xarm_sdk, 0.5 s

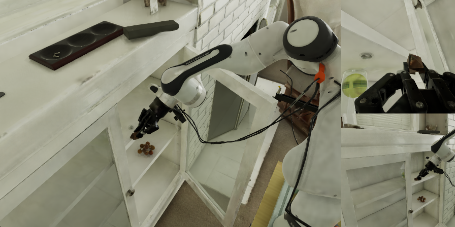R 640 -17 344, 33 65 -68, -83 55 12, 20. Camera 144 496 1088, 41 -62 -67, -83 -55 0
arm.set_servo_cartesian([640.2, -17.4, 343.8, 170.2, 46.1, -130.7])
arm.set_gripper_position(208)

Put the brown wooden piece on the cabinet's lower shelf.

arm.set_servo_cartesian([592.4, -47.1, 286.3, 165.4, 25.8, -147.0])
arm.set_gripper_position(0)
